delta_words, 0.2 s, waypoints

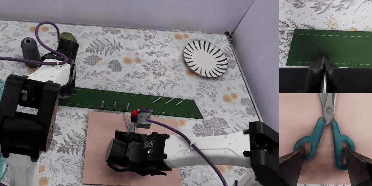R 155 826 319, -1 79 62, 100 -1 3, 77. L -81 837 515, -3 92 40, 100 1 5, 0. Camera 858, 18 82 55, 98 -22 0

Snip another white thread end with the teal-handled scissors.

R left 3 down 1 away 20 tipnear 1 ccw 1 tipright 1 open 1 L down 8 away 2 tipaway 0
